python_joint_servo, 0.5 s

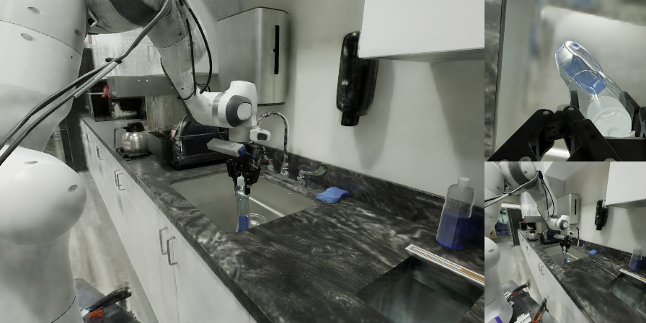R joints 4 21 0 -114 1 135 13, 607 39 69, 0 1 -100, 19 98 1, 45. Camera -101 -449 411, 79 55 -27, 57 -82 0
arm.servo_j([0.069, 0.359, -0.008, -1.984, 0.011, 2.349, 0.236])
arm.gripper.move(0.045)

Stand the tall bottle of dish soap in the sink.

arm.servo_j([0.069, 0.363, -0.008, -1.984, 0.013, 2.360, 0.238])
arm.gripper.move(0.006)
